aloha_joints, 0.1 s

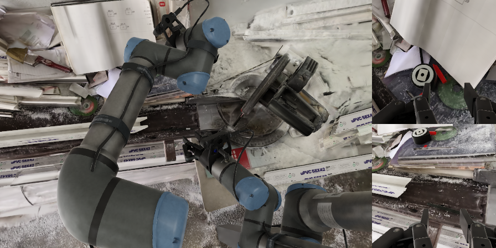R joints -24 -86 -155 14 60 40, 397 -56 153, 69 36 -63, 31 -93 -19, 40. L joints -114 -125 -72 -67 127 -68, 683 30 200, 32 51 -80, 73 -67 -13, 44. Camera 178 51 1021, 29 -11 -95, -14 -99 7
[-1.994, -2.181, -1.265, -1.170, 2.217, -1.194, 0.50, -0.412, -1.493, -2.704, 0.252, 1.053, 0.707, 0.46]

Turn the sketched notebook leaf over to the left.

[-2.031, -2.194, -1.321, -0.969, 2.358, -0.906, 0.51, -0.412, -1.493, -2.704, 0.252, 1.053, 0.707, 0.46]
